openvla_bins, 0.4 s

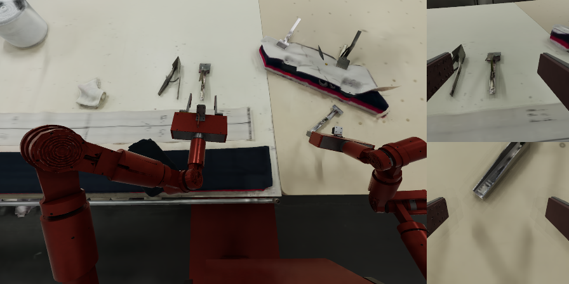R 441 -24 718, 13 -23 97, 98 21 -8, 93. L -36 -152 616, 4 -81 58, 100 8 4, 80. Camera 716, 0 -30 -95

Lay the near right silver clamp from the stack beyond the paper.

127 109 117 166 158 169 255 128 128 128 128 128 128 218
